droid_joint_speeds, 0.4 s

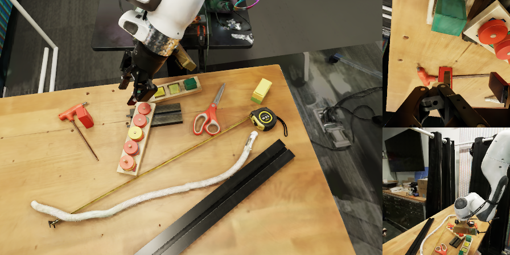R joints 5 12 -6 -142 -81 150 132, 497 -70 93, 29 -52 -81, 86 51 -2, 50. Camera 864 103 642, -45 0 -89, -2 100 1

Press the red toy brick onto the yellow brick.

[-0.08, 0.12, -0.11, 0.12, -0.29, -0.08, 0.27, 0.38]
